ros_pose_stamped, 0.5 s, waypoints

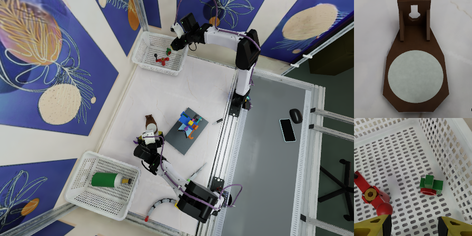R 516 -499 152, 71 -13 -69, -29 -95 -12, 34. L 475 87 51, 42 -67 -61, -86 -52 -2, 93. Camera 293 115 847, 8 -22 -97, -95 -31 -1
right_pose: {position: {x: 0.5161, y: -0.4990, z: 0.1520}, orientation: {x: 0.906, y: -0.161, z: 0.392, w: 0.001}}
right_gripper: {position: 0.0340}
left_pose: {position: {x: 0.4752, y: 0.0873, z: 0.0513}, orientation: {x: 0.778, y: -0.445, z: 0.391, w: 0.208}}
left_gripper: {position: 0.0926}

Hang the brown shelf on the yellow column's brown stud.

right_pose: {position: {x: 0.5341, y: -0.5092, z: 0.1334}, orientation: {x: 0.913, y: -0.138, z: 0.383, w: 0.043}}
right_gripper: {position: 0.0337}
left_pose: {position: {x: 0.4753, y: 0.0873, z: 0.0514}, orientation: {x: 0.778, y: -0.445, z: 0.392, w: 0.209}}
left_gripper: {position: 0.0927}
